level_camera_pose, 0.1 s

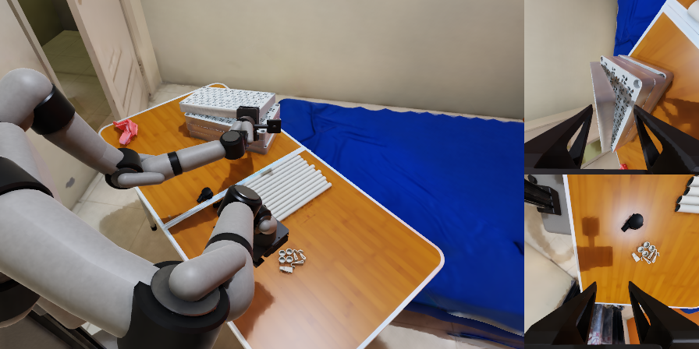R 2 701 397, 0 100 0, 72 0 70, 50. L -30 701 912, 20 48 85, -2 87 -49, 63. Camera 860, 0 73 69, 100 0 0
R501675349500600500572500570050 L493675478520548585498587451063

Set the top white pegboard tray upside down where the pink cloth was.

R501675349500600500572500570051 L493674479521548585499587451064
